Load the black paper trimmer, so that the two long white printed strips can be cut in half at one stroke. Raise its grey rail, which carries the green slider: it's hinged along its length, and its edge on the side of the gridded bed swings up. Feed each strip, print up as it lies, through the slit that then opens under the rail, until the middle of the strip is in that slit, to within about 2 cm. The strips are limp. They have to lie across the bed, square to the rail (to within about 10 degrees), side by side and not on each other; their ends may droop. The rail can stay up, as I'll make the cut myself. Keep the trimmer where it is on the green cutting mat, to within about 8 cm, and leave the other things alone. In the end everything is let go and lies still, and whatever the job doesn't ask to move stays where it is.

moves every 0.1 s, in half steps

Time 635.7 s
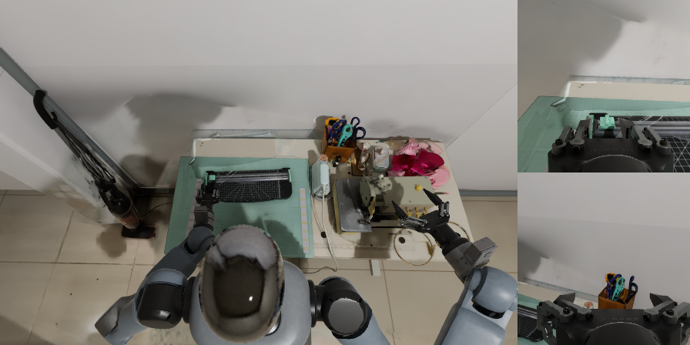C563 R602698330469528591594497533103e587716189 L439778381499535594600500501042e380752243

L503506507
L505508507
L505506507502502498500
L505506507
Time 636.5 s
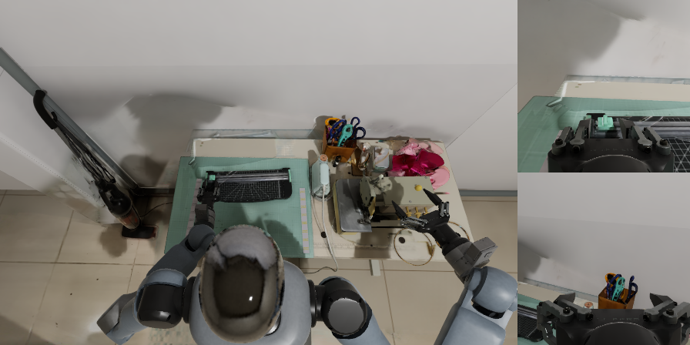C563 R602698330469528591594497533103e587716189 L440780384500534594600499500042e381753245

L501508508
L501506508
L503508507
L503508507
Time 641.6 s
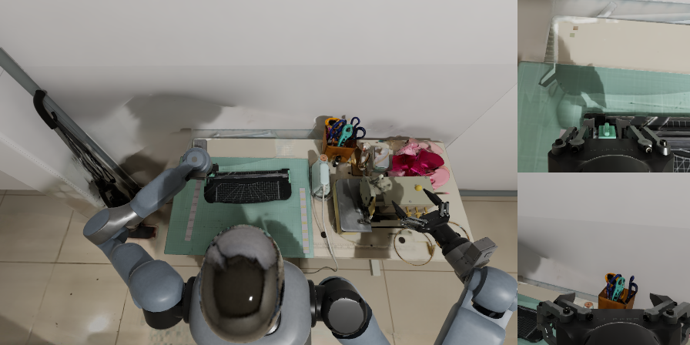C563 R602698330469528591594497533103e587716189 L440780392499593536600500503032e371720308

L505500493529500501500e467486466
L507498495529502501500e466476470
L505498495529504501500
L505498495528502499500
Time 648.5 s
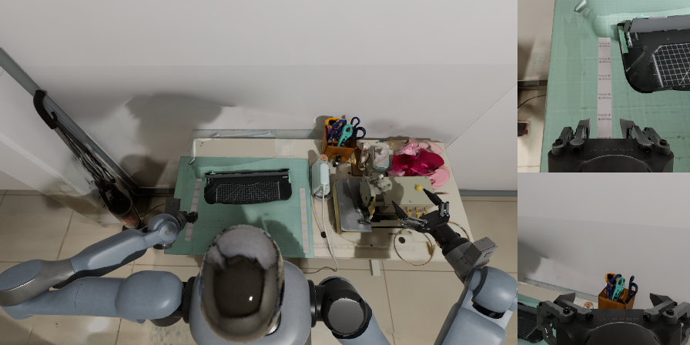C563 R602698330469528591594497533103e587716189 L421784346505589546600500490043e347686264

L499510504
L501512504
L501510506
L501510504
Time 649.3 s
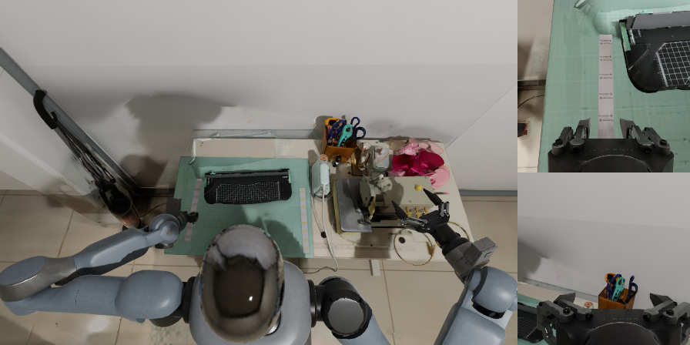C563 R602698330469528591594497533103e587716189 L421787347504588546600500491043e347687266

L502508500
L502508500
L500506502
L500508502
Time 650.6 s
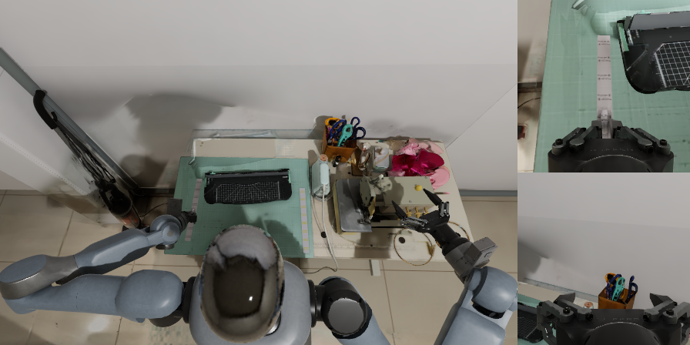C563 R602698330469528591594497533103e587716189 L421788348505588547600499490010e347687267

L496502499498500500488
L498502498500500500492
L498502500500500500492
L500502498500500500492
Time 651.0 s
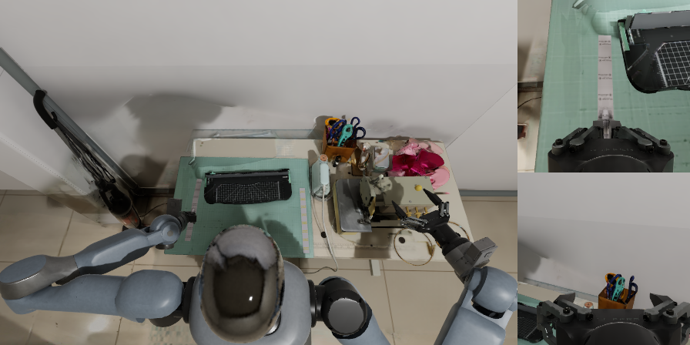C563 R602698330469528591594497533103e587716189 L421788348505588547599500490009e347687267

hold
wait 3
L500472500496498501492
L502444500494498501492
L517408513498500500492
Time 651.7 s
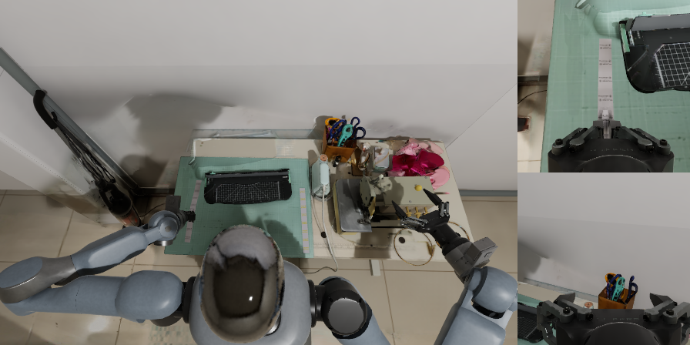C563 R602698330469528591594497533103e587716189 L421784347504590543600500491009e347686266

L526392518498500498492
L544386526500498500492
L552390529502498500492
L571406531504498499492
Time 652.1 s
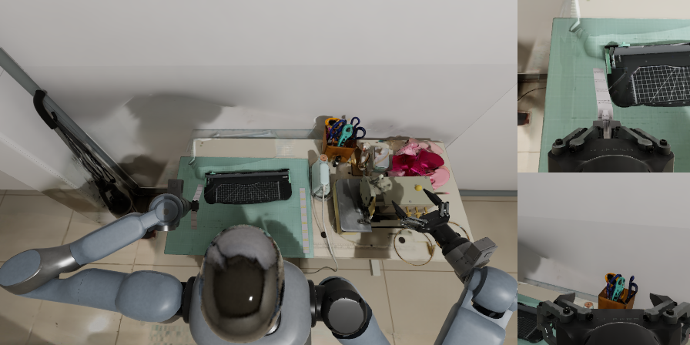C563 R602698330469528591594497533103e587716189 L430761349503592539600499495009e349687276

L576422536506494501492
L580450534508494499492e541512622
L571468531510494498492e544510606
L569482522506494499492
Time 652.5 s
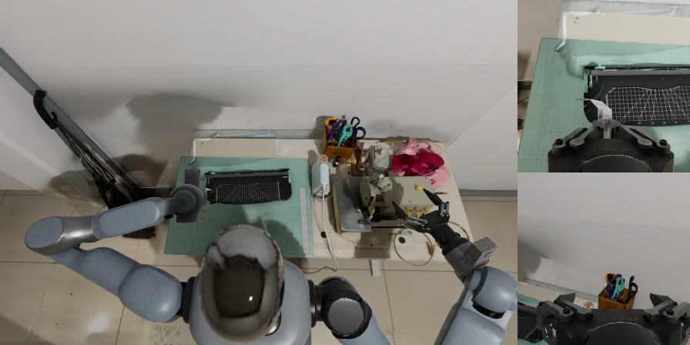C563 R602698330469528591594497533103e587716189 L445752355501590543600499500009e357687299

L544486516
L544500508504496499492e537468558
L555510502506492501492e553452575
L546528485
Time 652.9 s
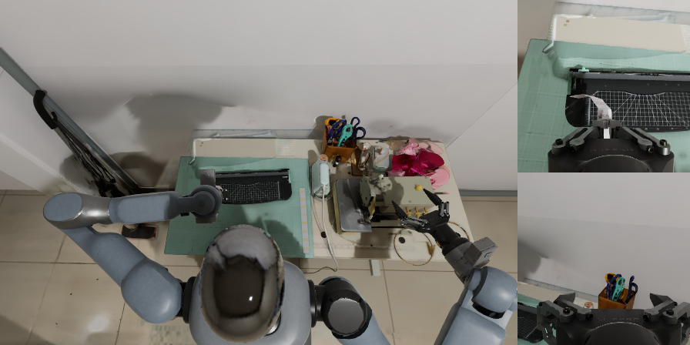C563 R602698330469528591594497533103e587716189 L455754356499589546600499504009e366683313

L521546470
L510540468
L508542468496502499492e510486510
L505554471e510484512
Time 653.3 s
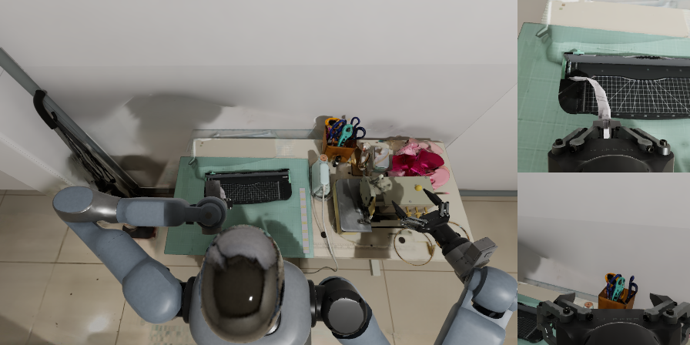C563 R602698330469528591594497533103e587716189 L457764350499589545600499504009e369684317

L501550473
L504550479498502500492
L505550485
L504544489498500498492e515492515
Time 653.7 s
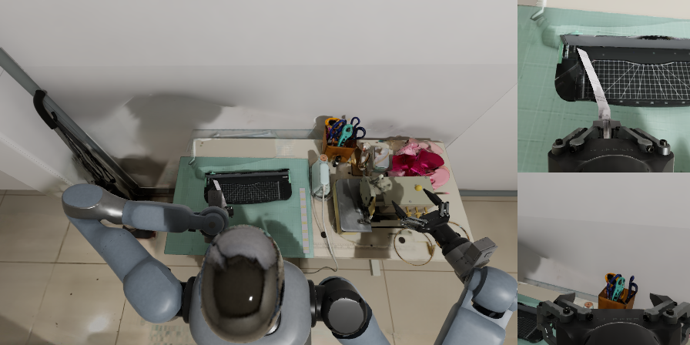C563 R602698330469528591594497533103e587716189 L457774346499590544600499504009e370685319

L502536491e515480515
L500516502
L502514502
L505514503
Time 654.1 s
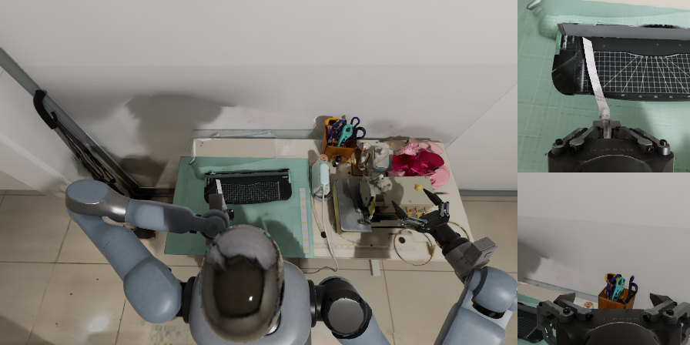C563 R602698330469528591594497533103e587716189 L457779345499590544600499504009e372683321

L504516499e515480515
L504512501e519472517
L503506506
L503508504
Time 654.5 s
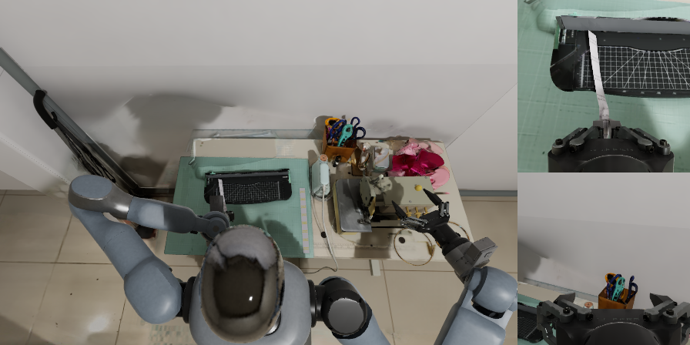C563 R602698330469528591594497533103e587716189 L457782345499590543600500504009e375681323

L505508503
L502508502e514482512
L504506501e517476513
L503500506
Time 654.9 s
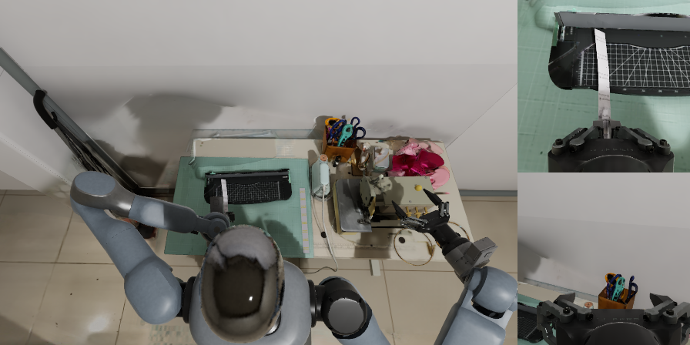C563 R602698330469528591594497533103e587716189 L457784344499590543600499504009e377679325

L503498504
L505496505
L505496505
L505496505
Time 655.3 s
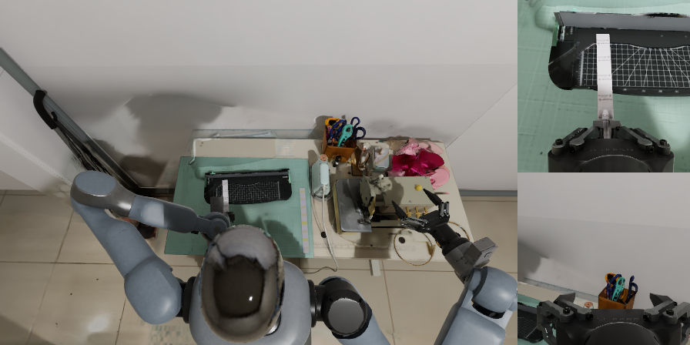C563 R602698330469528591594497533103e587716189 L457784345499590543600499504009e377678325

L503498504
hold
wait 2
L499500516500502500492
L498500531500504500492
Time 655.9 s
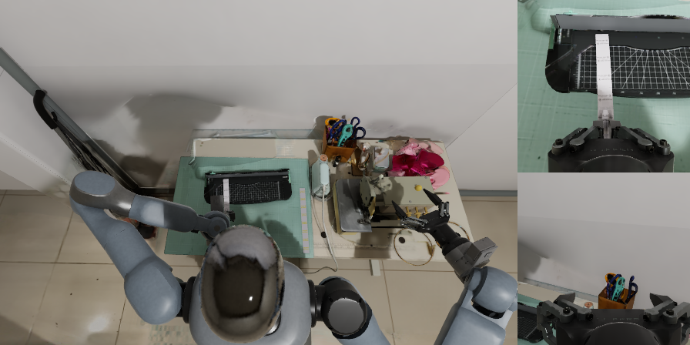C563 R602698330469528591594497533103e587716189 L457784347500590544600499502009e377678325

L493500550502502502492
L493500562502502502492
L495500572
L494500576
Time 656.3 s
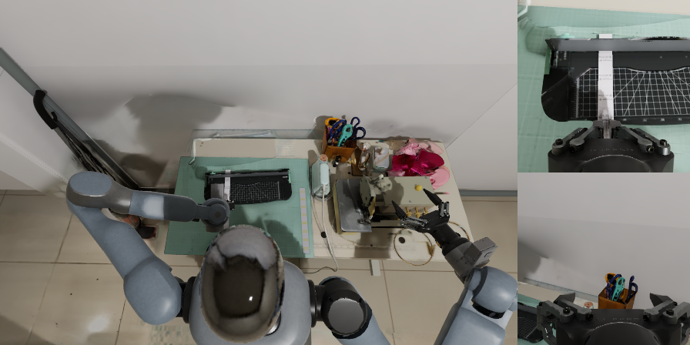C563 R602698330469528591594497533103e587716189 L457784359500590544600500500009e376676324

L494500554
L496500552
L498502555
L497500551e496514499
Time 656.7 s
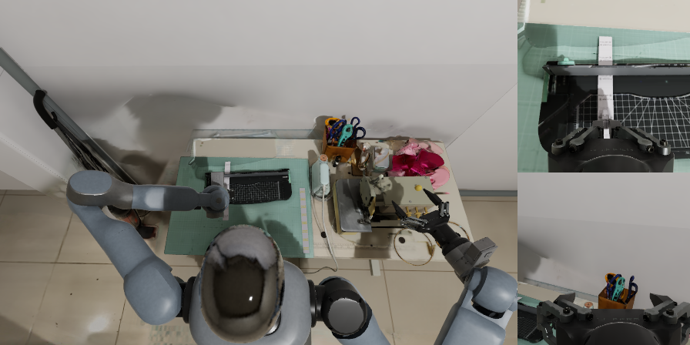C563 R602698330469528591594497533103e587716189 L456784370500589545600500500009e376676324

L498500541e495516497
L494504532
L496502531
L498504523
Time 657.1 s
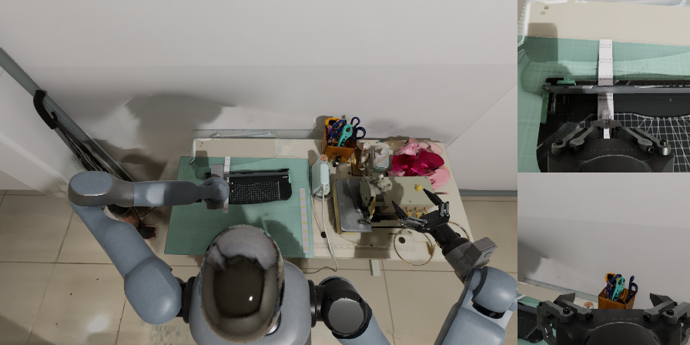C563 R602698330469528591594497533103e587716189 L456784377500589545600500501009e376678324

L499504516
L500504512
L502502510
L502502510
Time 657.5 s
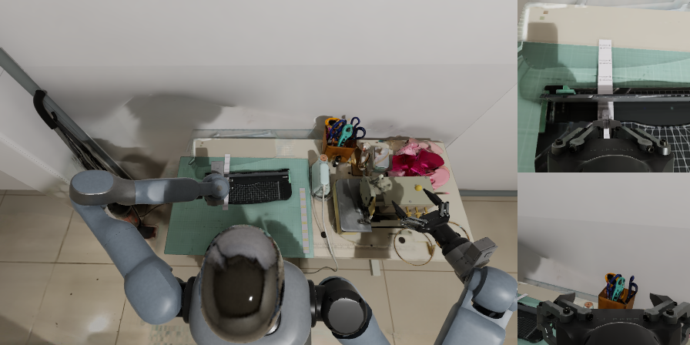C563 R602698330469528591594497533103e587716189 L456784380500589545600500501009e377678325

L500502508
L500502508
L500502508
L501502506
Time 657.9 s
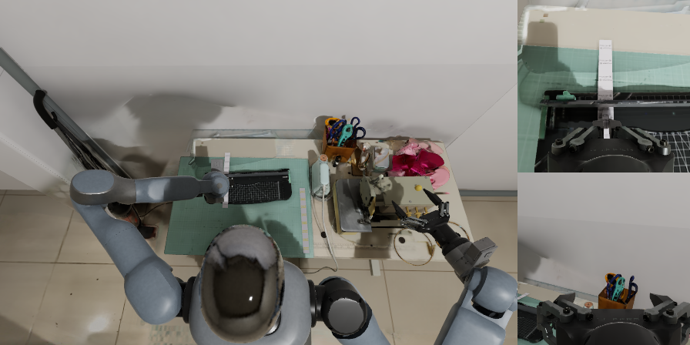C563 R602698330469528591594497533103e587716189 L455784382500589545600500501009e377678325

L502502502500500500535e495510497
L502502500500502498535e495510497
L497504496500500500528
L495504497500500500510
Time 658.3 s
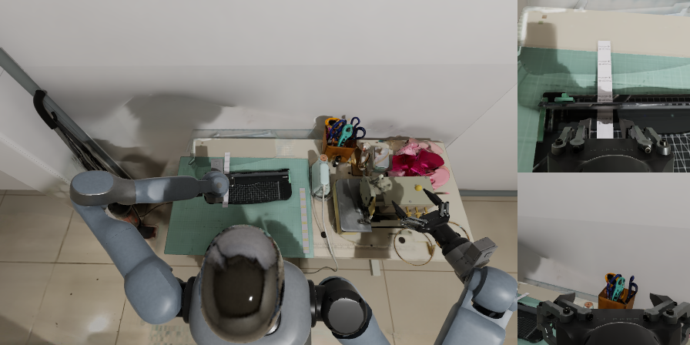C563 R602698330469528591594497533103e587716189 L456784382501589545600499501041e377679325

L499504496
hold
hold
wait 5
R481502520496500499460 L496480491
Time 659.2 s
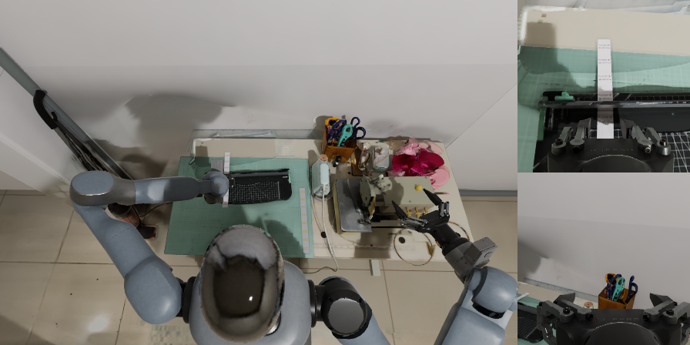C563 R602698330470528591595498532099e588715190 L455784381501589545600499500043e376678324

R461504540493500497460 L491462483
R442504550493498497460e532456506 L480450481
R442506550491500498469e535442504 L470450481
R444514547489500496481 L463452478
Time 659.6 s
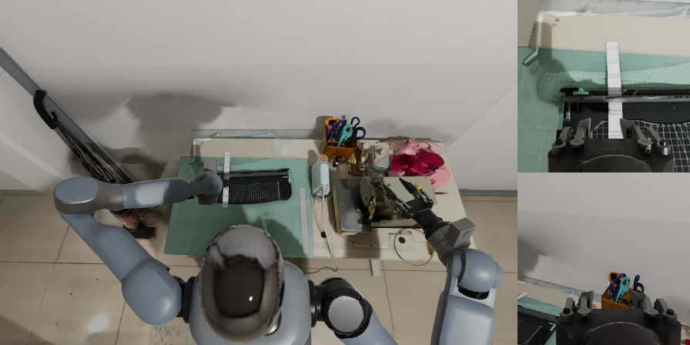C563 R592699340471534590595498531050e595708192 L450776377501589545600499500043e369675317

R442510548491498496491 L457456480500502500500e450502440
R442508550491498498500e549450532 L449458479e446508429
R442506550491500498500e551438535 L443460480502502500500
R461510530493500495500 L465470488
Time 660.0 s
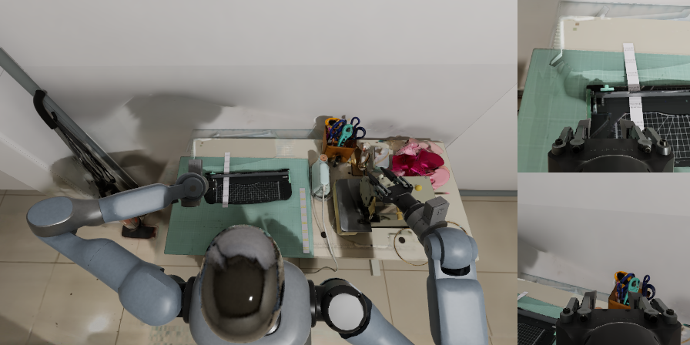C563 R583700350472539588595499530045e603701198 L440769373501590544600499499043e360676305

R459506530493498497500 L465472488
R455506543491500498500e548448550 L454468482
R444508549491498496500e553438563 L443462480500502500500
R463508531493500497500 L465472488
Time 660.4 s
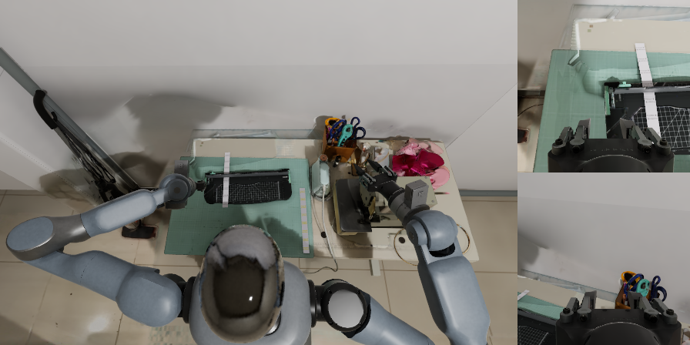C563 R574701359473544586595498531045e613691210 L430763369501590544600500497043e353677290

R461508532494500499500 L472478493
R455510541491500498500e540460572 L470476489
R441512546489498496500e543452590 L466472490
R467508529493500497500 L481480495
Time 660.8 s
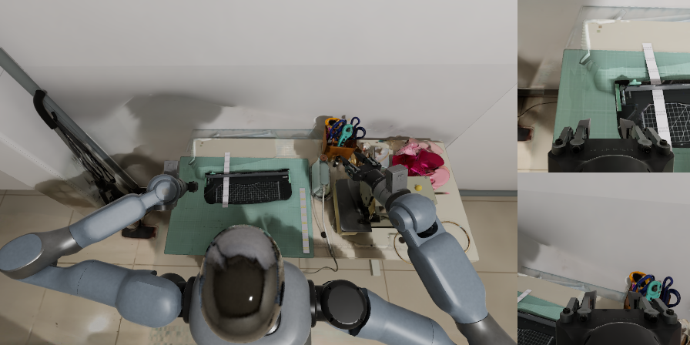C563 R565703366474549583595499530045e621684224 L424759367502590544600499497043e350679281

R467520520493502497500 L494490501
R458532526487506498500 L500494502
R441536523487500496500 L498494502
R452544513487502494500 L499494504
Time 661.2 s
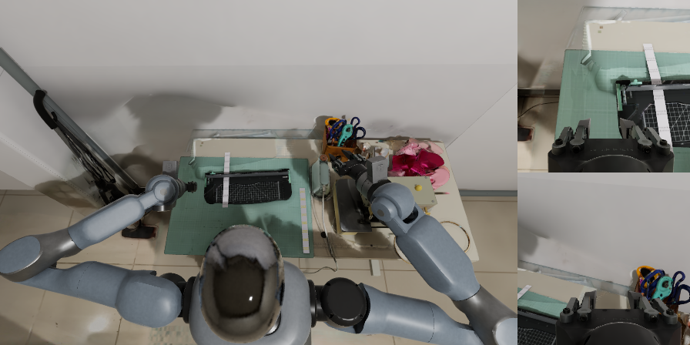C563 R557709371478556580596499527045e625682239 L423759366502590544600499497043e350679280

R454554505485504497500 L499496504
R449560501483504497500
R467536500489502498500
R467538498489502498500
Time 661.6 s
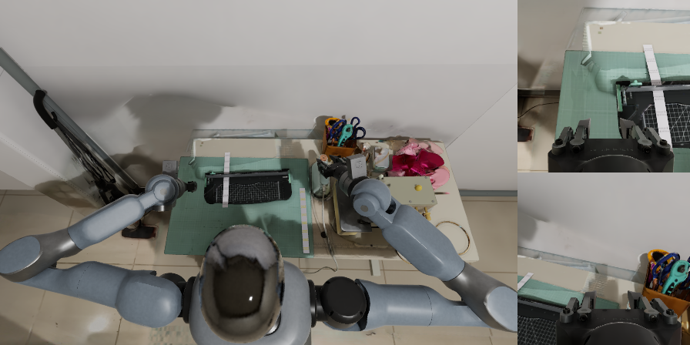C563 R549718372482564575597500524045e626684254 L423758367502590544600499497043e350679280

R465552498487506496500
R451564497483504497500
R469542498489502498500e496490554
R477542494489504498500e496480542
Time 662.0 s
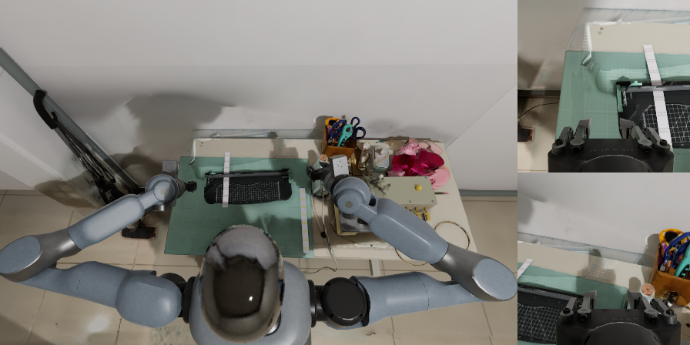C563 R542729371486571569598500520045e625685267 L423758367502590544600499497043e350679280

R482550491489508496500
R471566485485506497500
R479570477486506499500
R487570474486508499500
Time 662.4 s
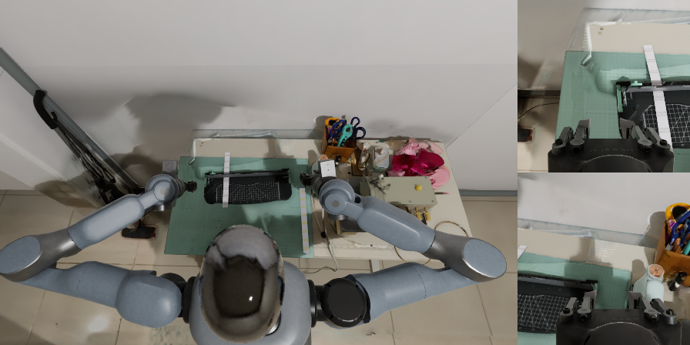C563 R538741368491577563599500514045e624685277 L423758367502590544600499497043e350679280

R492572471485508497500e491494530
R492546477491504498500e494488520
R498542480491504498500
R498556476490506500500
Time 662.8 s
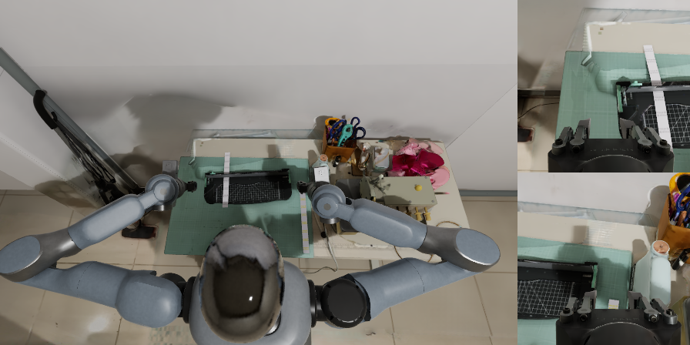C563 R537752364495582557600500510045e622685282 L423758367502590544600499497043e350679280

R496570468487508498500
R500548478491506498500
R498548480492504500500e495492517
R502562479492508500500e494492520
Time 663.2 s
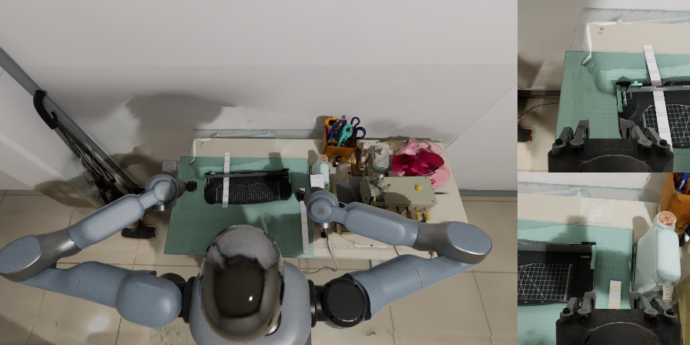C563 R537763359498585552600500505045e621686285 L423758367502590544600499497043e350679280

R502566477492508500500 Le500488498
R505560481492506500500 Le500488498
R507554484494504499500
R506544491496504501500e494494513
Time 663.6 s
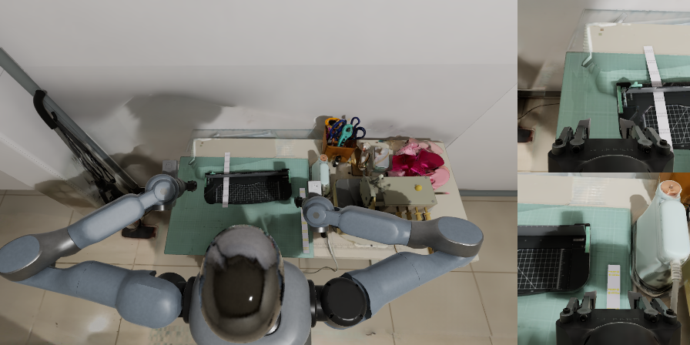C563 R538773356500587549600499501045e620687288 L423758367502589545600500497043e350678280

R504538489e493488516
R506520497
R504518497498502498500
R502518500
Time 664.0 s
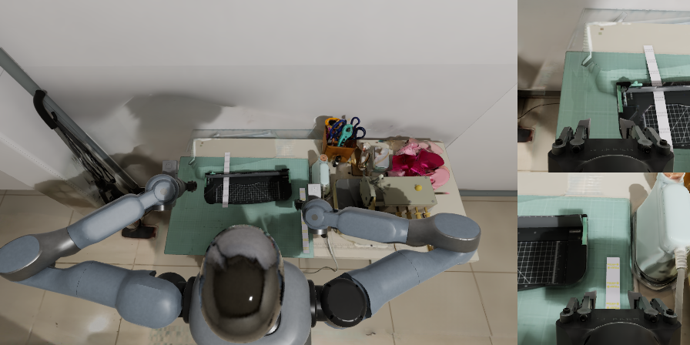C563 R538779355501588547600500499045e619686290 L423758367502590545600499497043e350678280

R504518497
R504516497500502500500
R504514497e496488511
R501514496e494486511
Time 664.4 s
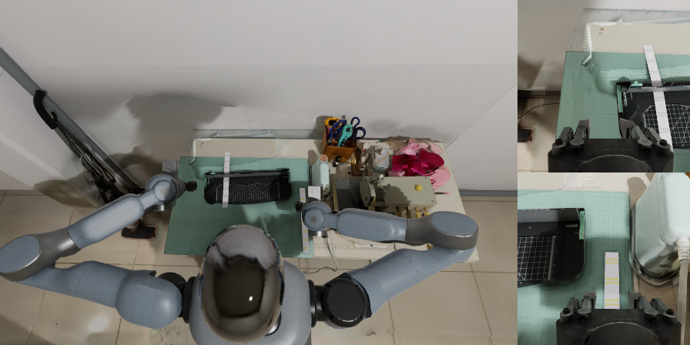C563 R539782354501588547600500498045e618686291 L423758367502589545600499497043e350678280

R502508500
R502510500500502500500
R502508500
R502506498 Le500488498
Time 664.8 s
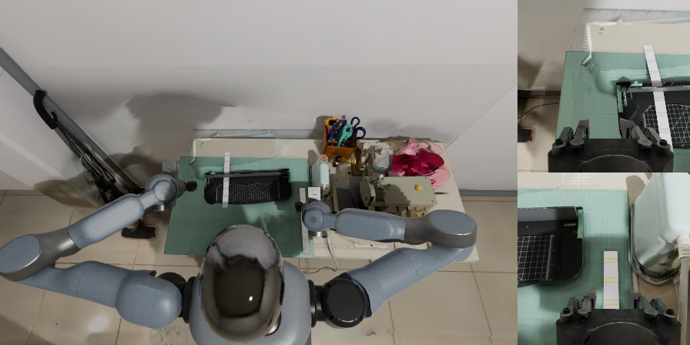C563 R539783354502588547600500497045e618685292 L423758367502590544600499497043e350677280

Le500488498
hold
hold
hold
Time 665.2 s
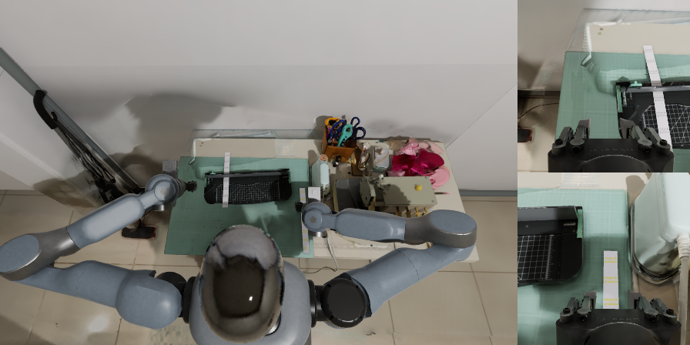C563 R539784354502588547600500497045e618685292 L423758367502590545600499497043e350676280

hold
hold
hold
hold
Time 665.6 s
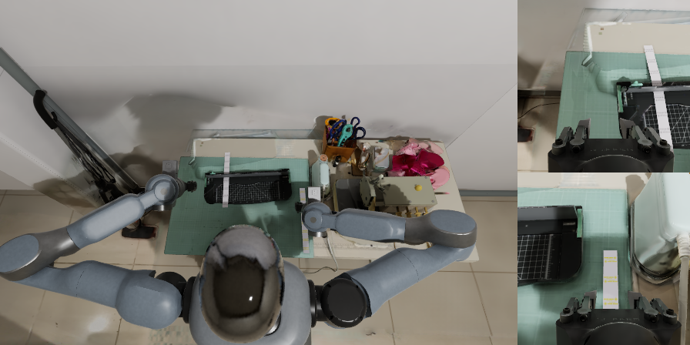C563 R539784354502588547600500497045e618685292 L423758367502590545600499497043e350676280

hold
R499502504
R499506506
R499508506
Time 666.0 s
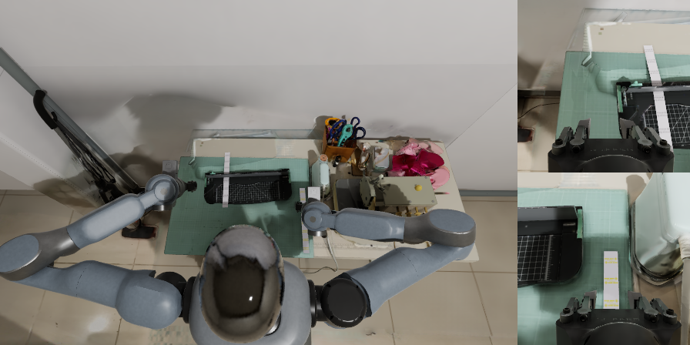C563 R539784355502588547600500497045e618685293 L423758367502590545600499497043e350676280

R499508506
R499508506
R499508506e494490513
R501508504e494490511
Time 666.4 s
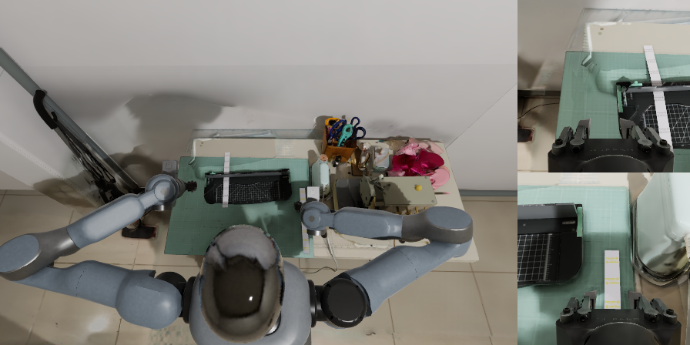C563 R539787356501588547600500497045e617685295 L423758367502590545600499497043e350676280

R501504504
R500504502
R500504502
R500506500
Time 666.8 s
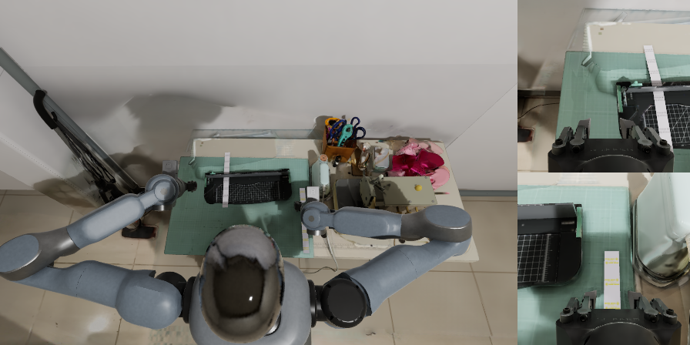C563 R539787356502588547600500497045e616685295 L423758367502590545600499497043e350676280

R500506500
R500506500
R500500500
R500500500
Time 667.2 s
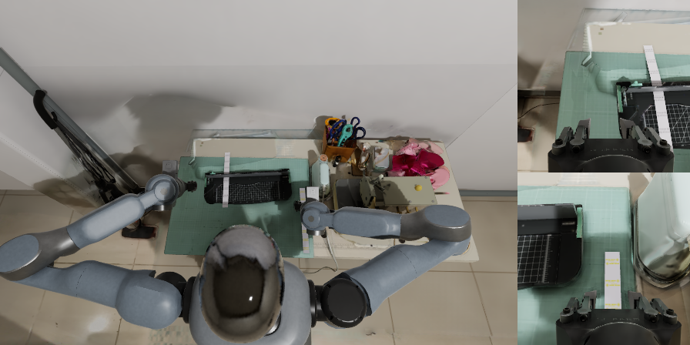C563 R539788356501588548600500497045e616685296 L423758367502590545600499497043e350676280

hold
hold
R500500500500500500460
R500500500500500500460
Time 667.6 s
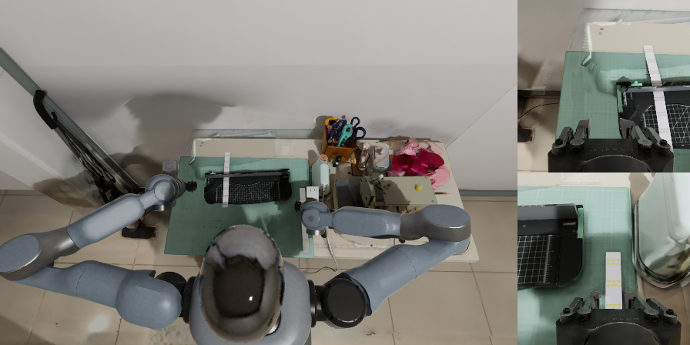C563 R538788357501588548600500498028e616685296 L423758367502590545600499497043e350676280

R504502499500500500467
R502500500500500500479
R502500498500500500479
R500500498500500500479
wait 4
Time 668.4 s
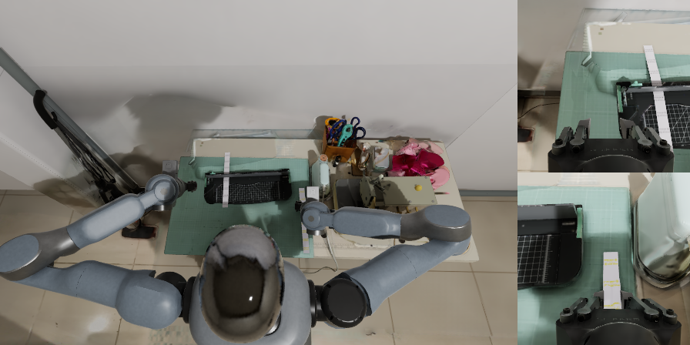C563 R539788357501588548600500498022e616685296 L423758367502590545600499497043e350676280

R496484499
R490468500504500499490
R477450506508498500490
R465444507508498500490
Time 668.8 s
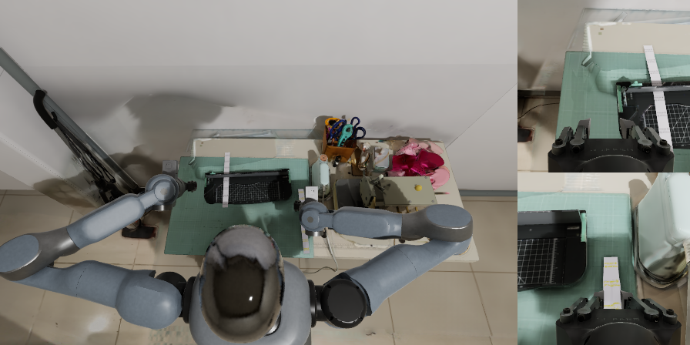C563 R537782356502587549600499497022e615684297 L423758367502590545600499497043e350676280

R447452508506498501490
R430462509506496501490
R450476507
R449486508
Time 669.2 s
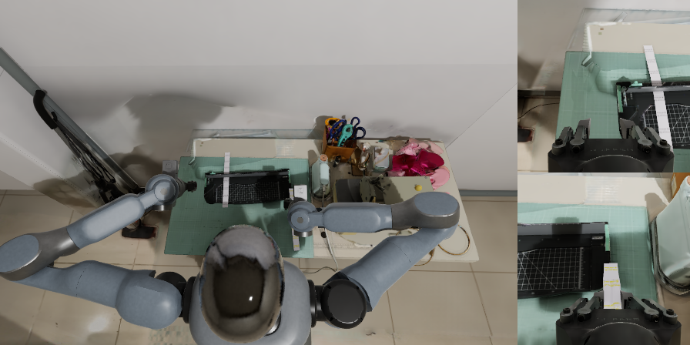C563 R526776356502586551600499498022e609683307 L423758367502590545600499497043e350676280

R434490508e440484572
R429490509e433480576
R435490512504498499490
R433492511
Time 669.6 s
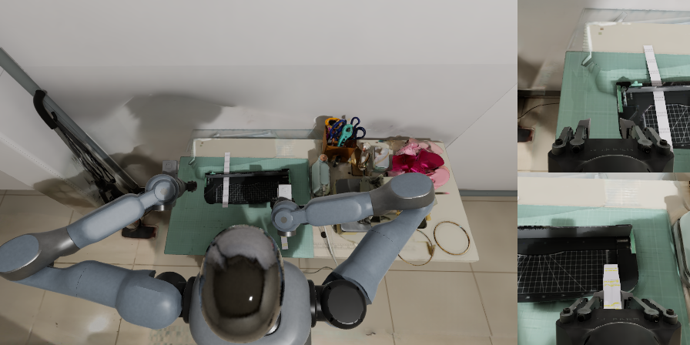C563 R513775357502585552600499499017e596681321 L423758367502590545600499497043e350676280

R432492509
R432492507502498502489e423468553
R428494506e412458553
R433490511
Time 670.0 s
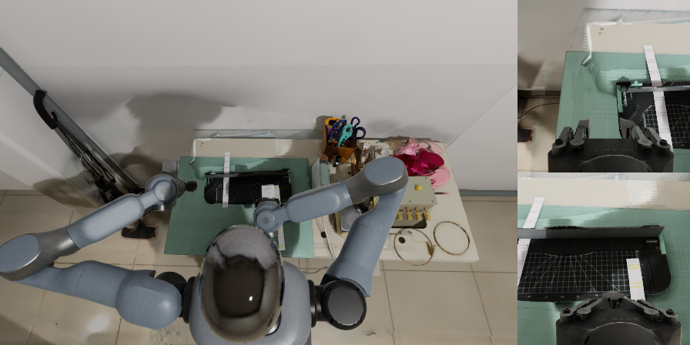C563 R500775357500585552600500500000e582677331 L423758367502590545600499497043e350676280

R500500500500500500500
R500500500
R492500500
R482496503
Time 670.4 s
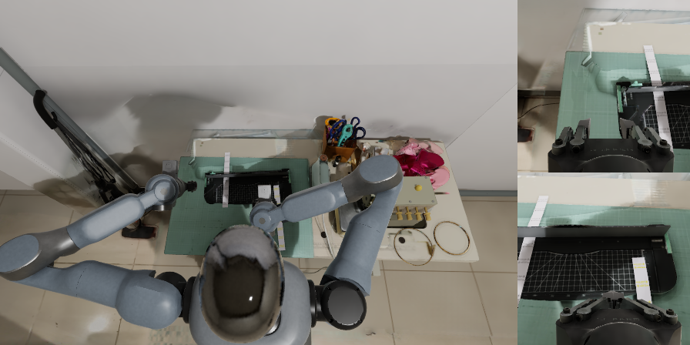C563 R497775356501585552600499500000e579677332 L423758367502590545600499497043e350676280

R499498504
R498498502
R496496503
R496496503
